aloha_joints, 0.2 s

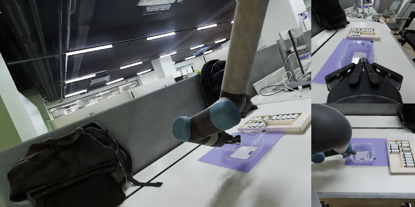R joints -166 -55 115 -136 -144 107, 504 60 85, 6 -82 -57, -100 -7 0, 1. Camera 71 598 381, 86 -51 -5, -49 -79 -37
[-2.895, -0.958, 2.003, -2.371, -2.508, 1.869, 0.02]

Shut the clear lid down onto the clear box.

[-2.898, -0.969, 2.008, -2.363, -2.508, 1.868, 0.01]
